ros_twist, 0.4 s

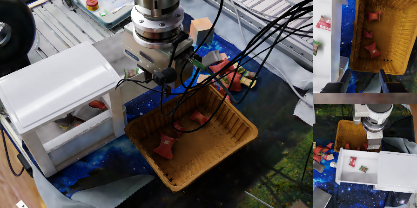R 458 111 206, -4 -1 -100, -100 -5 4, 52. Camera 123 411 724, 46 -40 -79, -65 -76 1

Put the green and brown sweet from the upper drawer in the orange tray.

twist: {linear: {x: 0.208, y: -0.037, z: -0.064}, angular: {x: 0.02, y: 0.06, z: -0.75}}
gripper: {position: 0.053}
